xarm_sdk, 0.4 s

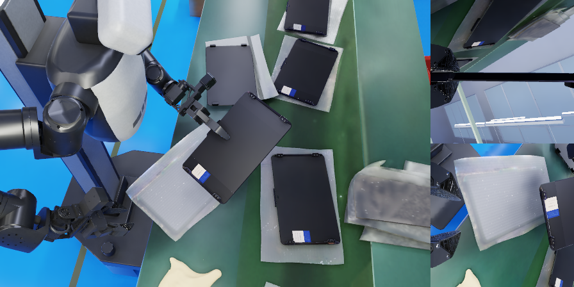R 81 -281 137, 48 43 -76, 62 -78 -4, 46. L 345 22 179, 80 -60 -3, -21 -32 92, 8. Camera 404 -660 1242, -7 52 -85, 99 14 0
right.set_servo_cartesian([81.3, -280.9, 136.9, -176.8, -40.2, 36.6])
right.set_gripper_position(426)
left.set_servo_cartesian([344.7, 22.0, 179.1, 91.6, -22.8, 52.6])
left.set_gripper_position(70)

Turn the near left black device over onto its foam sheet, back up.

right.set_servo_cartesian([88.4, -283.6, 137.1, -176.6, -39.2, 34.8])
left.set_servo_cartesian([360.0, 31.0, 189.6, 90.3, -35.9, 52.9])
left.set_gripper_position(0)
